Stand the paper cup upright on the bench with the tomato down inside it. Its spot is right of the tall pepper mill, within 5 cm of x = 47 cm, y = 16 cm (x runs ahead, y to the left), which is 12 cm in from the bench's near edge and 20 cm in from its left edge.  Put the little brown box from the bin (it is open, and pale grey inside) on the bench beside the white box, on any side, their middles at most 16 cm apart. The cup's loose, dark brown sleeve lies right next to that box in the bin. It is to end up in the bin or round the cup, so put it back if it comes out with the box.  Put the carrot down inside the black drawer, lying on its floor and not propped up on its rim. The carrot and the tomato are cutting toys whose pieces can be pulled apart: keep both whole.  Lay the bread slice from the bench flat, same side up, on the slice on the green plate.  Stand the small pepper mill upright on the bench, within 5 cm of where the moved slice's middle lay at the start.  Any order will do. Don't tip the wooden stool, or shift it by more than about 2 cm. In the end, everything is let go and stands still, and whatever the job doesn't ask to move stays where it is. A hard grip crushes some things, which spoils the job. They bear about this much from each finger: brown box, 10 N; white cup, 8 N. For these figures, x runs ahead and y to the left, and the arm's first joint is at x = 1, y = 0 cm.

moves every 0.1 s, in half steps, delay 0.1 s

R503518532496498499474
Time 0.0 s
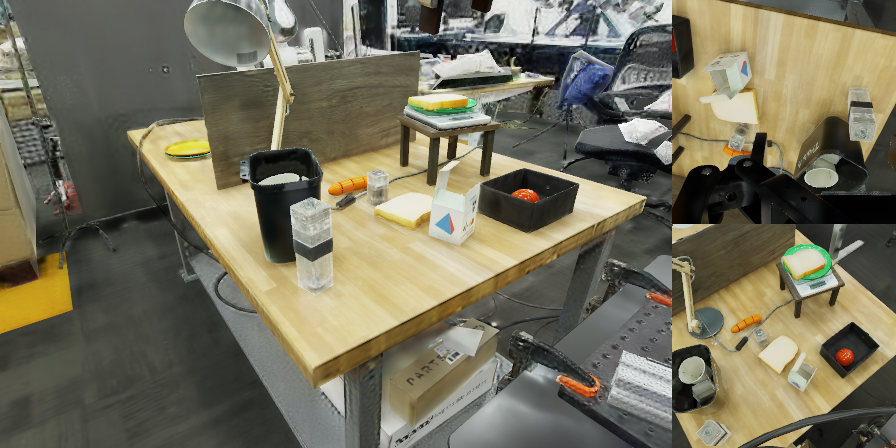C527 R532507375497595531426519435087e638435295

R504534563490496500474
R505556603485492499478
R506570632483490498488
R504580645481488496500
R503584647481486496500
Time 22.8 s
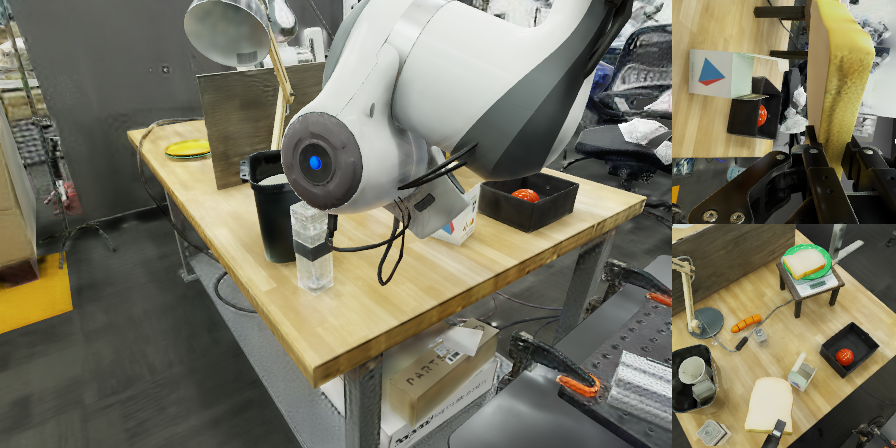C527 R536547397544527586512404524018e575432339

R544484646494498501490
R539482643496498501490
R536480641496498501490
R533480642496498501490
R529480643497500503490
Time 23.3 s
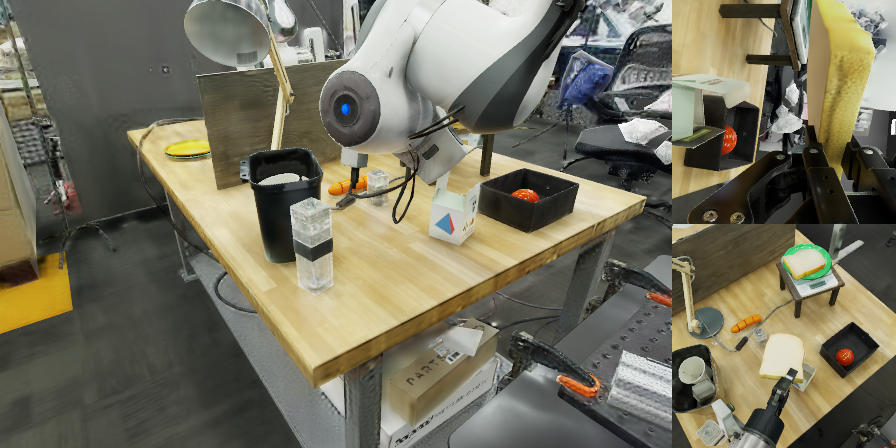C527 R544544423547525585512403522018e580431345

R525480646
R523482647494500501490
R522488649496500501490
R520492649
R518496652496500499490
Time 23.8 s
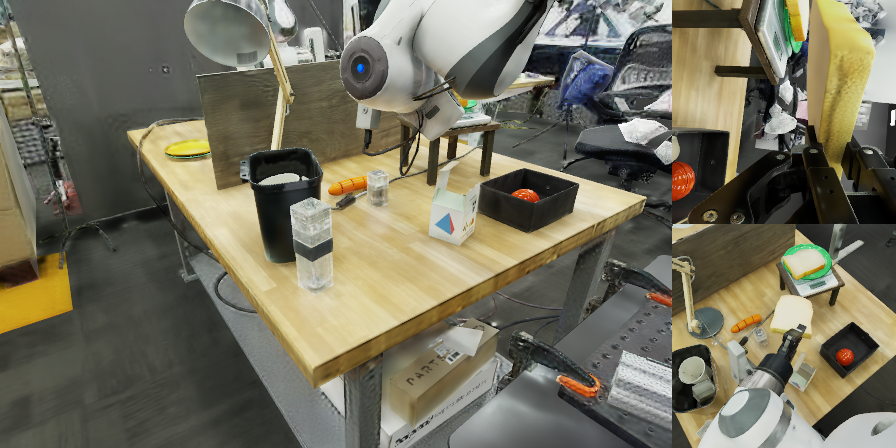C527 R553537453551524583514403520018e584432353

R519498654
R519498654496500499490
R517498656498500498490
R517504654
R516512652498498498490
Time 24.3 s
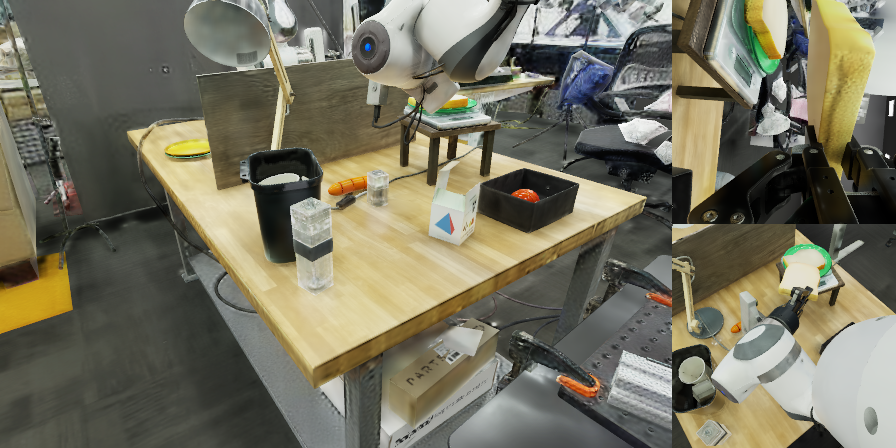C527 R560533480555523580514403519018e582436363

R515528638
R513540628496494501490
R510552617496492501490
R511558610496492501490
R506556591496492499490
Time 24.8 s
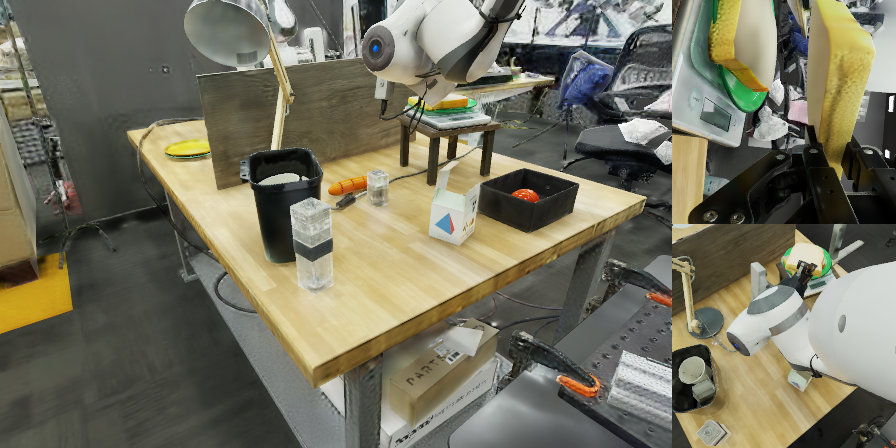C527 R566536503556523579514403518018e580445375

R500552574496492499490
R493548551496492499490
R487544532496492501490
R484532520496492501490
R485520516496492501490
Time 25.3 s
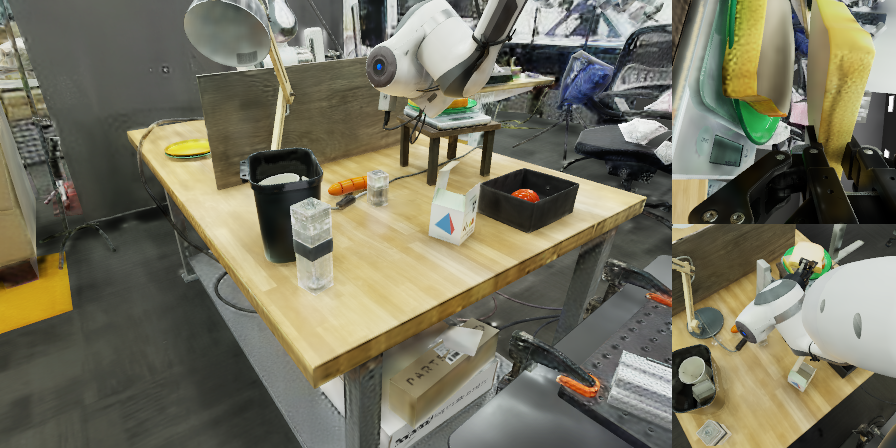C527 R569544512557523579513403518018e578452382

R489512513497492503514
R490508510497492503512
R490508509497492503512
R492510508497492503500
R493508506496492501500
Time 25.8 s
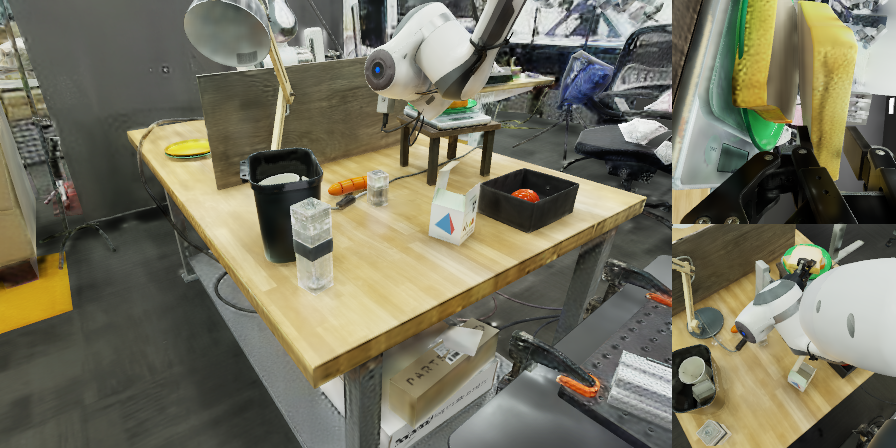C527 R567545513556523580513403519030e577454383

R499506504
hold
hold
hold
R499500496
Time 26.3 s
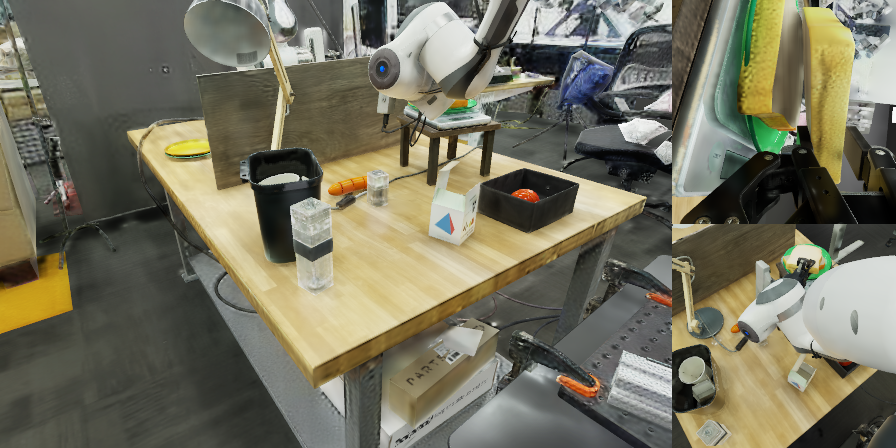C527 R567546514553524581513403520030e578453384

R499500496
R502498500488500509506
R505496505473500518506
R512490508464504529511
R516480509461506536507
R513476503462508540512
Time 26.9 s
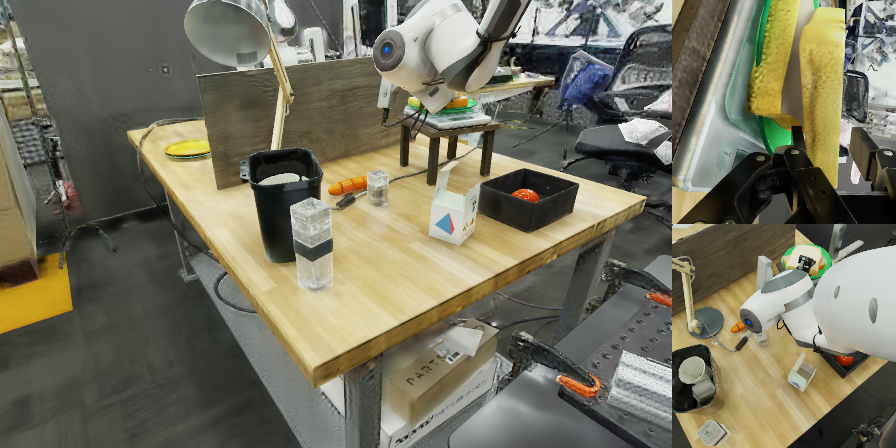C527 R568548515551538577521408532041e581452384

R509482496463510543507
R500492482470510538505
R491498471475510532500
R484502458480512529500
R480504447483512526500
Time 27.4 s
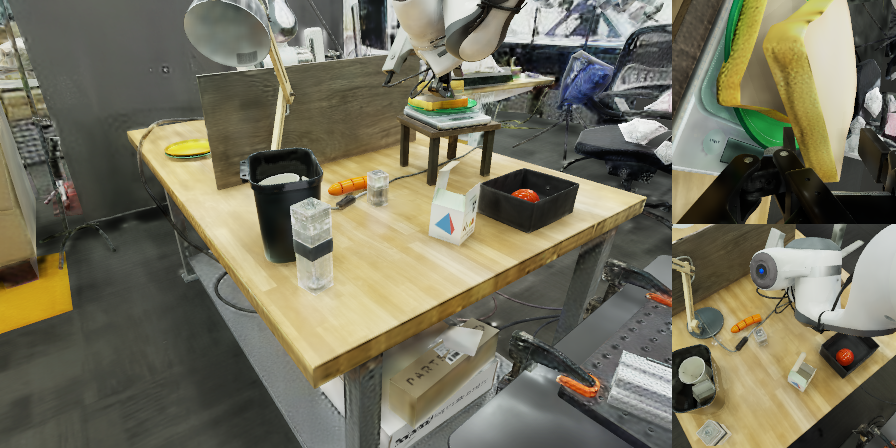C527 R570546516543563565543423546051e590447383

R481500435490516527500
R483496426492520528500
R488486421497528531500
R491478418500534537500
R497482435502528528500e528462463
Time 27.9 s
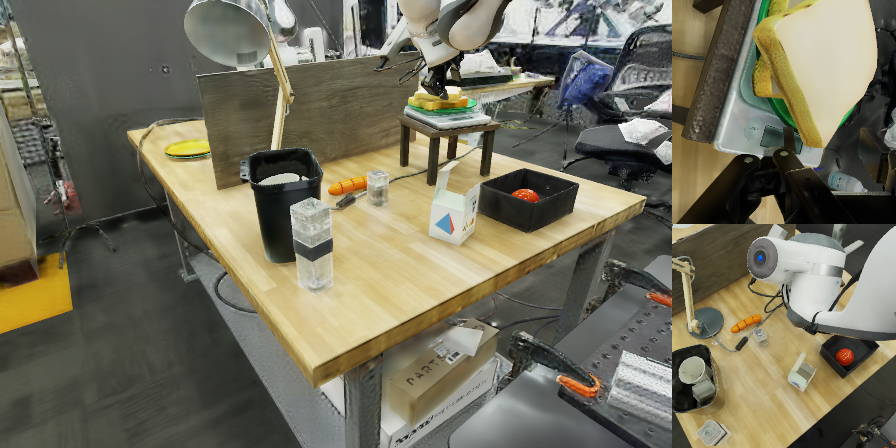C527 R566546509538571559557432546051e592444381

R503488450500520518500e525472474
R508496463498514511500
R510502473497512507500
R507504478499510504500
R505502478499510504500
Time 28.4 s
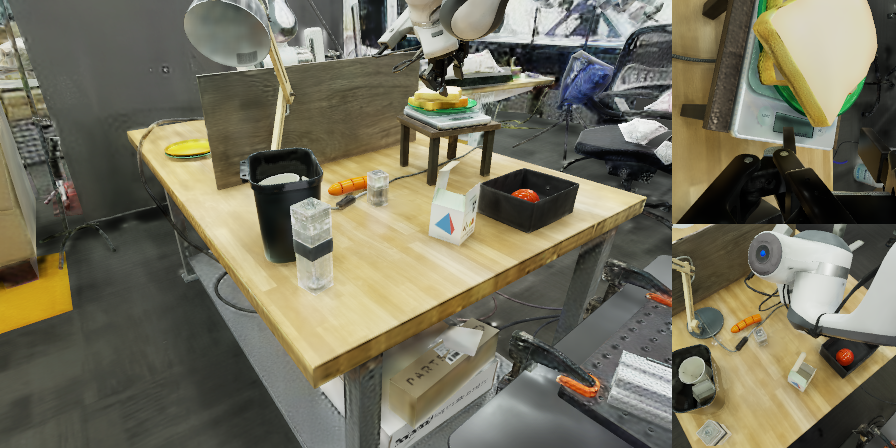C527 R565543503535575556568438540051e595440377

R506500480498508502500
R505496485498506502500
R506494490
R505496497
hold
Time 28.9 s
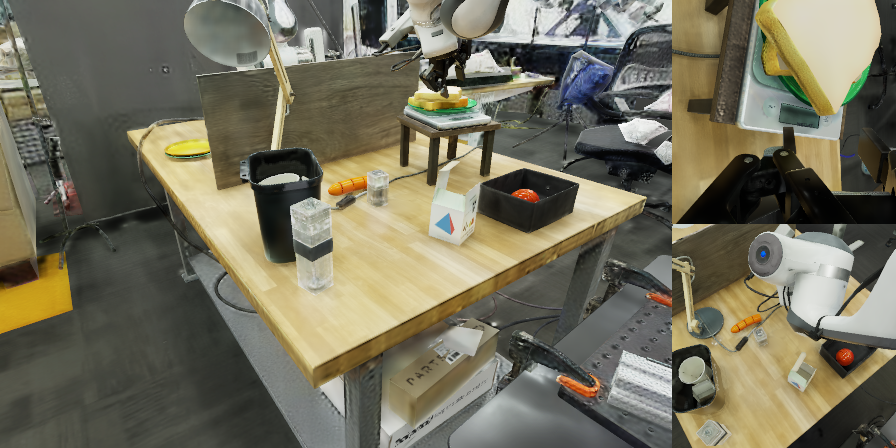C527 R565544500536576555570440538051e595439376

hold
hold
R498502502
R497502503
R497502503
R497502503
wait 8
R476502485500522516515
R452502468497546533515
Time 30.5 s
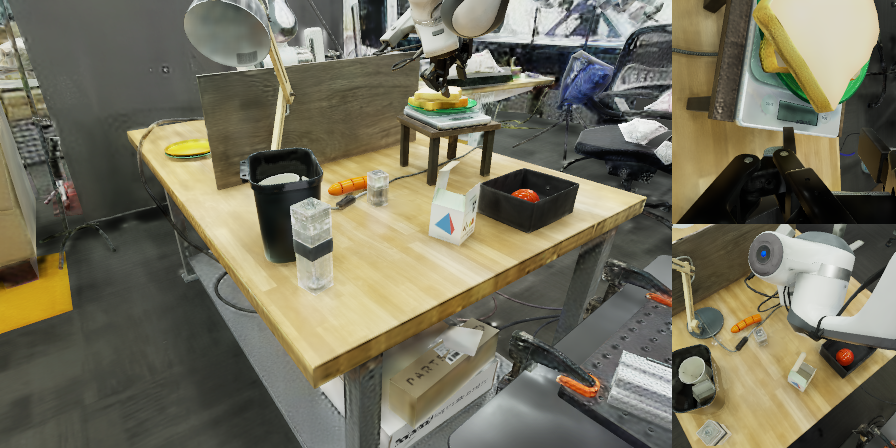C527 R566543500536576554570440538051e595439376

R431500456496566546511
R419498451498574552500
R417502453498578554500
R420506457498580554500
R423514460496582554500
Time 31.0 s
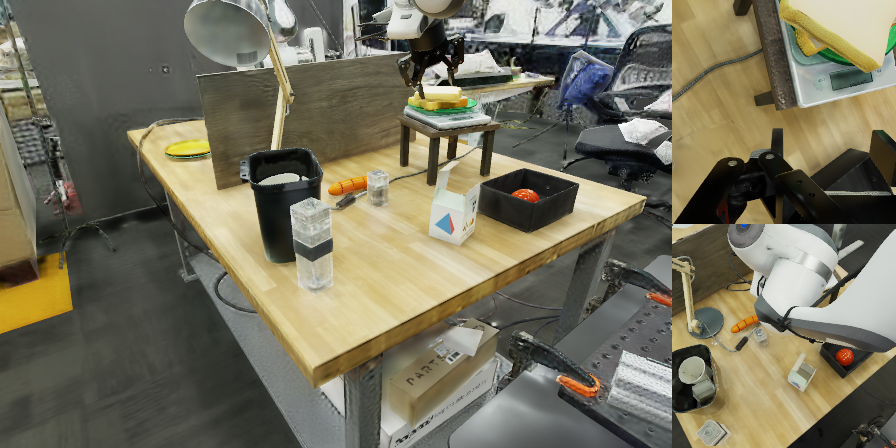C527 R552544490529588537594467503066e593439375

R422520464496582552500
R417536468492586545500
R409550470486590538500
R402566475483592535500
R397578480480592531500
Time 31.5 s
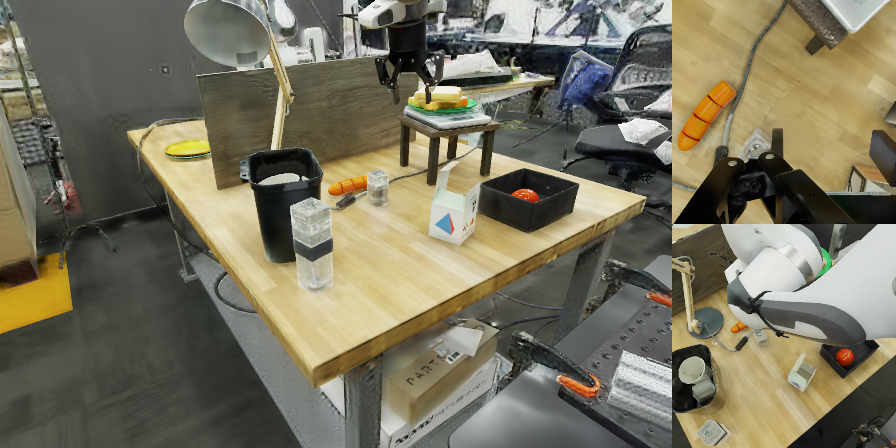C527 R537550480515597518588496452066e591442378

R405592489482588529500
R415600495482584527500
R442618505486564520500
R462630515492544512500
R476596522500526508500
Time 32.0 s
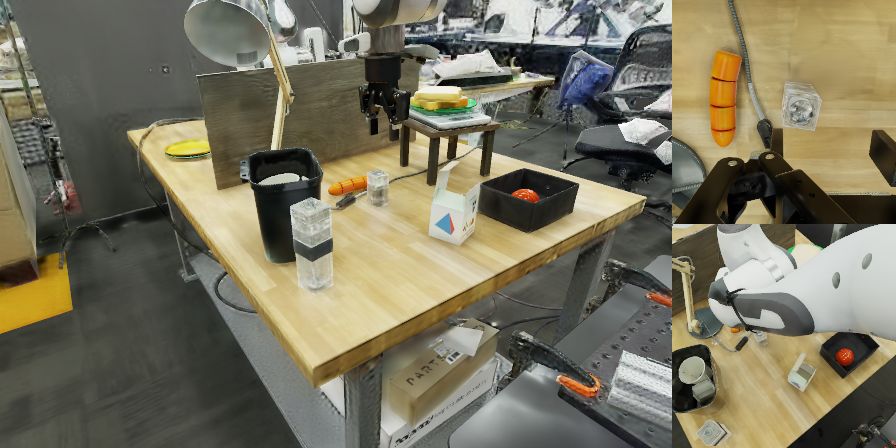C527 R522568474503600499554498416066e585452386

R485558524503514505500
R490518527507508503500
R492496527509504502500
R493488524509504502500
R496492519507502503500
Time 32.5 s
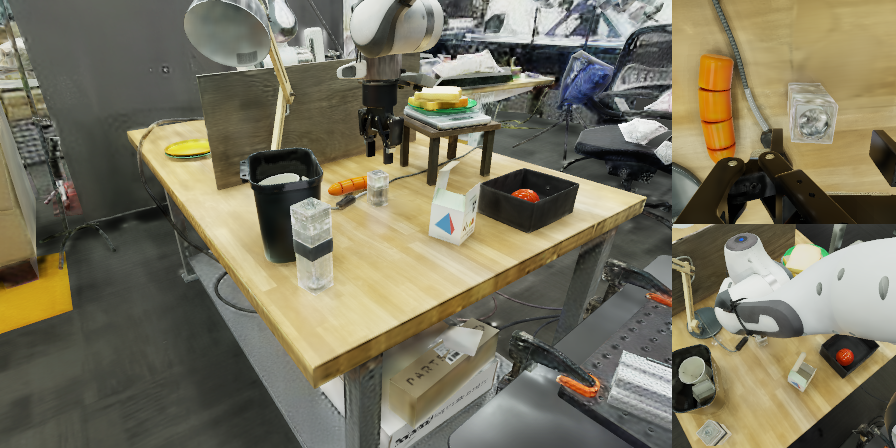C527 R520578475501600497548497412066e584459391

R499496515506502501500
R502500508
R501502504
hold
hold
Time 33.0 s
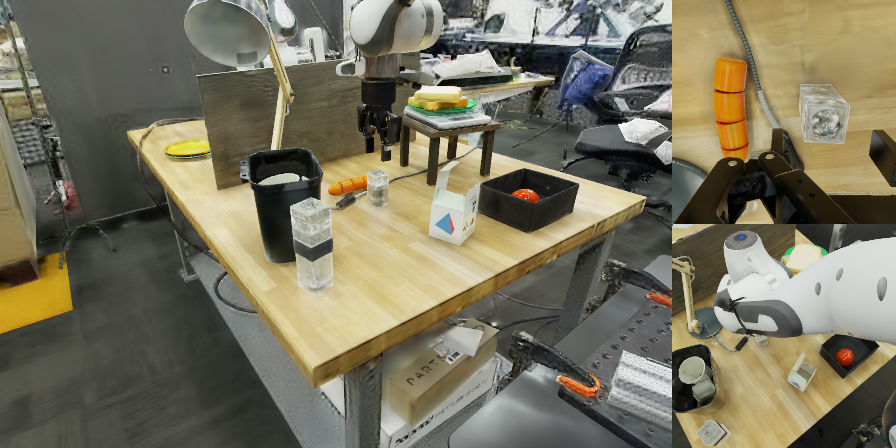C527 R520577477500600500547500412066e583459391

hold
R504502499
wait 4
R503526493500502500500
R502550489500506500500
R502566491500506500500
R501572494
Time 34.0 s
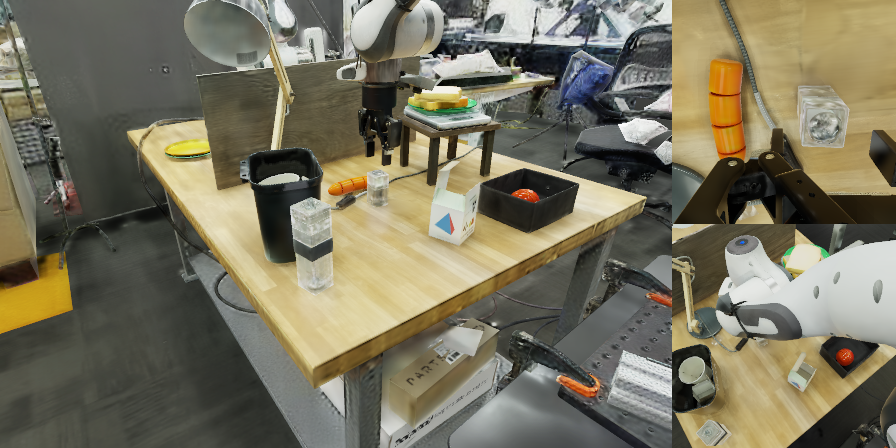C527 R520581476500600500545500411066e583459391

R498570500
R497564503
R497542507
R498522509
R496508511
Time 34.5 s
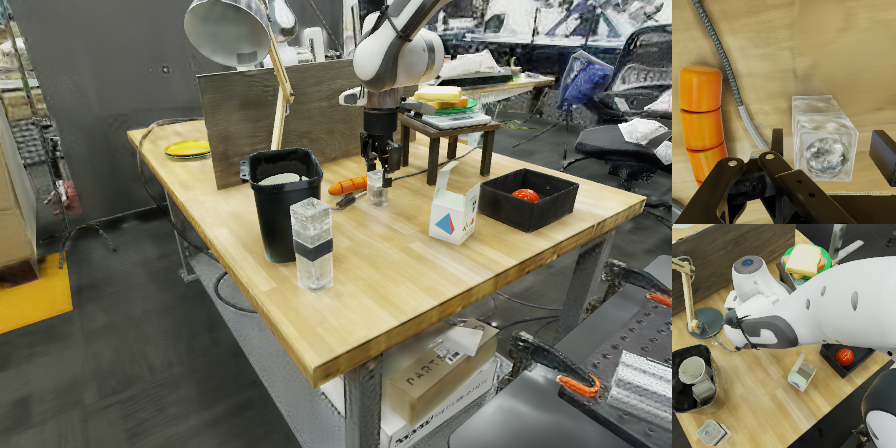C527 R520593474499600499544499410066e581464394

R496500511
R496498511502500498460
R496498511502500498460
R496500509502500498460
R497502507500500498460
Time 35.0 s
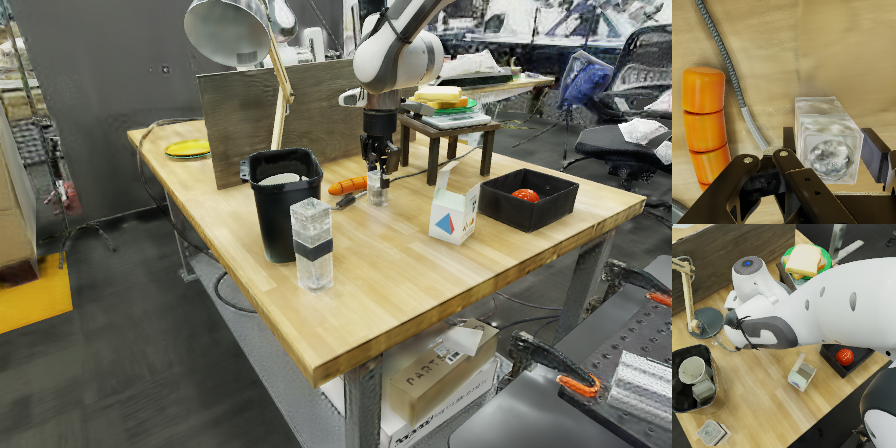C527 R520593475499600500544500410051e581465394

R500504502500500498460
R502504500498500498462
R502504498498500498462
R503504497498500498462
R503504497
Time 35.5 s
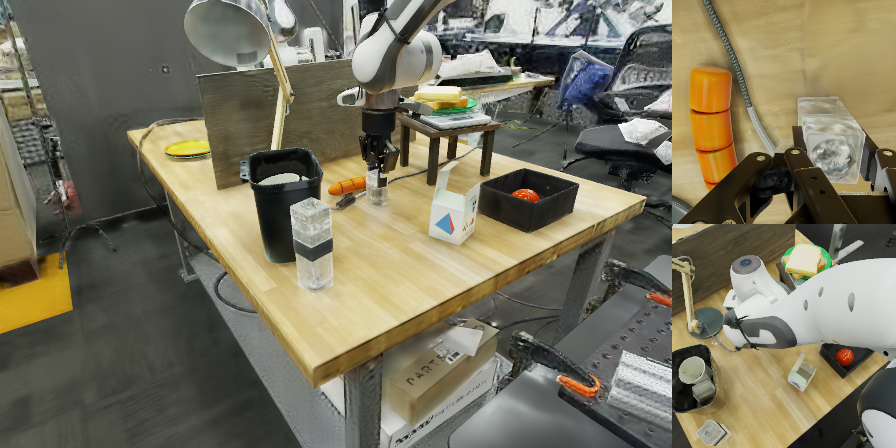C527 R520592476500600500544500410038e581465394

R503504497
R503504497
R503504495
R503474495
R503444495
R503444495
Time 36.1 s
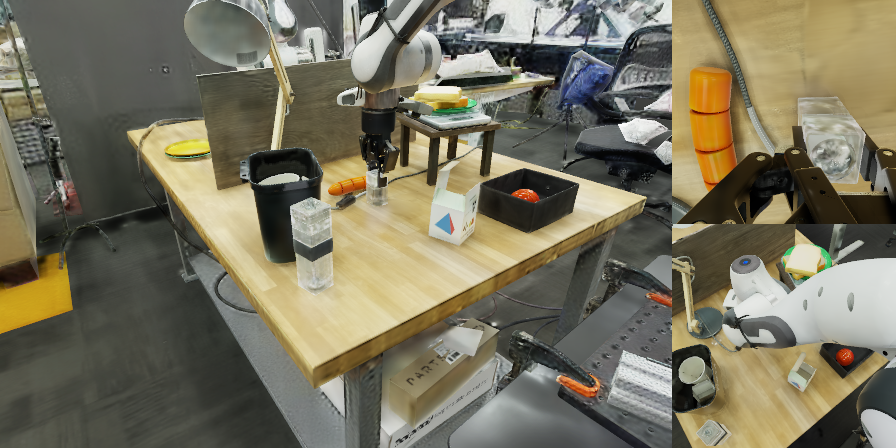C527 R520592476500600500544500410038e581466394

R502446498
R499454496
R499462494
R499466494
R499468494
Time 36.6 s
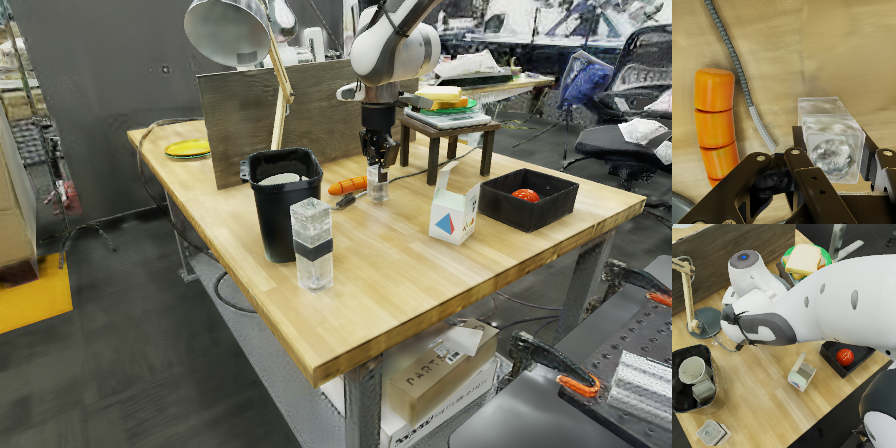C527 R520589476501600500544499410038e581464394

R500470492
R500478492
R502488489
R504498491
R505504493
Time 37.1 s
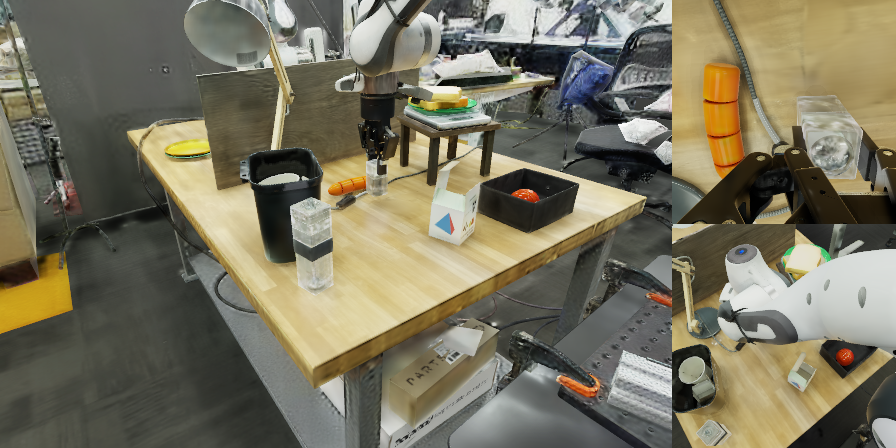C527 R520585476501600500544500410034e581462392

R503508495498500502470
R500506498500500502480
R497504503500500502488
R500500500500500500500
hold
